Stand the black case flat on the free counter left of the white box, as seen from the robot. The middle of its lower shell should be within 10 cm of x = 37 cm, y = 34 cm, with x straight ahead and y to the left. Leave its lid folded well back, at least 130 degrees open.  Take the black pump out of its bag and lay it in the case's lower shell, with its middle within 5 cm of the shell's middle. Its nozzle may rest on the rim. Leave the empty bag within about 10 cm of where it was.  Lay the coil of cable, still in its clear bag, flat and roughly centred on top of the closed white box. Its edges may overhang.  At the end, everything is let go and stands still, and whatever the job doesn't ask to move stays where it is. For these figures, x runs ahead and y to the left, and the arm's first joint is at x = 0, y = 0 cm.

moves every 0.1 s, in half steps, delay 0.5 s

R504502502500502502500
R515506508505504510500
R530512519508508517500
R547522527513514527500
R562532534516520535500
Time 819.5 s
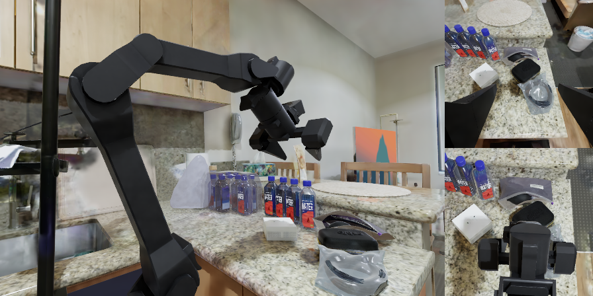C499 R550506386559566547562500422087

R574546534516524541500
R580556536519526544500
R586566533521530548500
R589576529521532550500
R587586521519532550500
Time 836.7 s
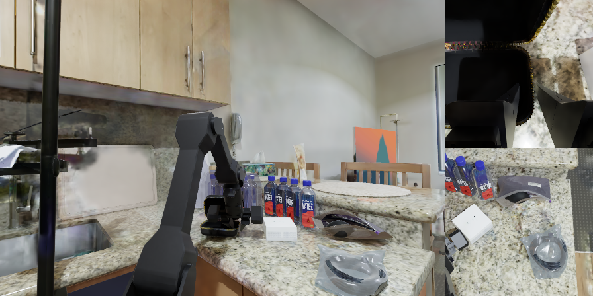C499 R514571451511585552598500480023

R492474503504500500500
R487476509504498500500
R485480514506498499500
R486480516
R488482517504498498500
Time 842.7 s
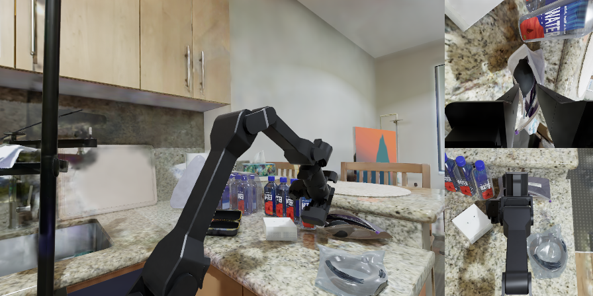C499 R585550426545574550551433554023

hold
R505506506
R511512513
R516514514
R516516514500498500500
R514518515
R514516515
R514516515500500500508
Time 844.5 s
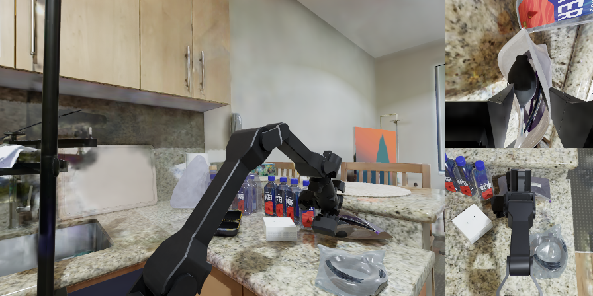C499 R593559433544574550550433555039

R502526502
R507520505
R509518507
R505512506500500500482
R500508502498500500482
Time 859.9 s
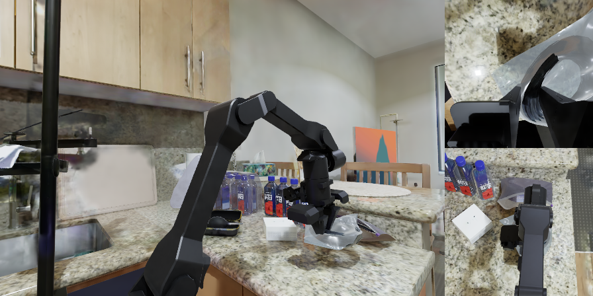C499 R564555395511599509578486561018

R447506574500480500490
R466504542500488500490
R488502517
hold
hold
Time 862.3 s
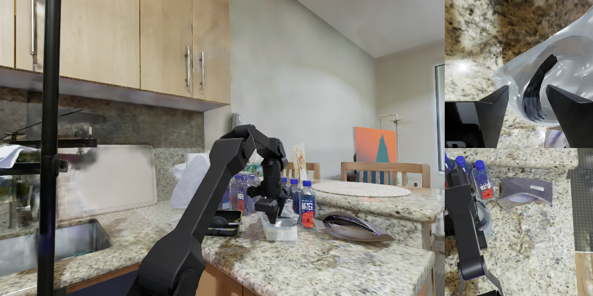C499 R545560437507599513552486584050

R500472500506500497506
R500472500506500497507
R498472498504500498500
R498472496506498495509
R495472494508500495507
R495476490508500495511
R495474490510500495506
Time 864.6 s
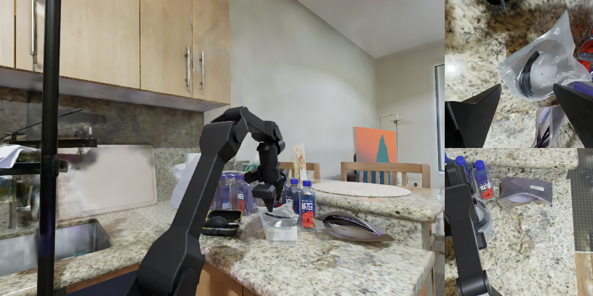C499 R544546435513597522551474582073

done
